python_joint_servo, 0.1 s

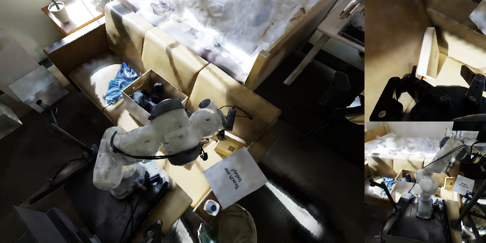R joints -49 43 29 -116 -98 145 -56, 580 -246 -23, 25 -47 -85, -90 -44 -2, 88. Camera 47 -350 1056, 33 31 -89, 68 -73 0
arm.servo_j([-0.851, 0.744, 0.499, -2.029, -1.709, 2.537, -0.977])
arm.gripper.move(0.088)

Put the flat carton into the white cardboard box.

arm.servo_j([-0.857, 0.771, 0.499, -2.010, -1.705, 2.551, -0.992])
